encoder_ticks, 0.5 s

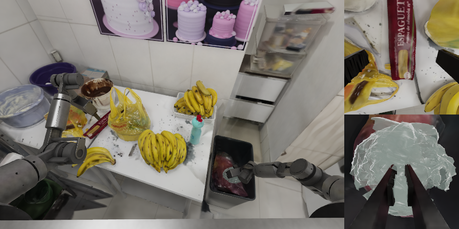R joints 128 -69 -44 26 100 -12 -147, 519 -446 -320, 21 4 -98, 21 -98 0, 11. L joints 35 84 -100 -59 8 103 27, 716 476 124, 18 -10 -98, -50 -87 -1, 96. Torso joints 204. Base. Camera 61 -1 858, 66 0 -75, -1 -100 0
3506,1263,1549,2340,3181,1907,380,11,2447,3004,908,1378,2136,3225,2358,96,204,0,0,2048

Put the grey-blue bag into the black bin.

3505,1263,1550,2339,3183,1907,377,0,2423,3005,915,1357,2138,3269,2358,96,174,0,0,2048
